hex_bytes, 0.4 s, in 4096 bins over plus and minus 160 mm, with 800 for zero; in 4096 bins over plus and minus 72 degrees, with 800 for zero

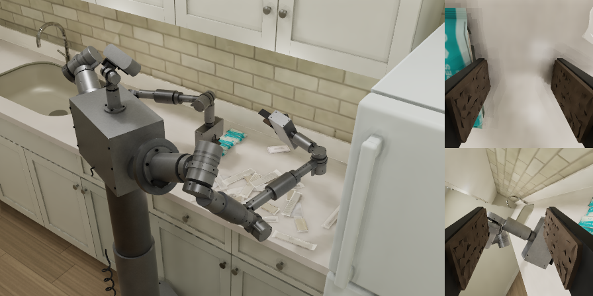R 166 984 1655, -59 -1 81, 40 87 30, 42. L -57 1259 1781, -1 100 1, -57 0 -82, 47. Camera 1275, 0 56 83, 100 0 0

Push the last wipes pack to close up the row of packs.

8008008008008008007717FC6DC800800800800666
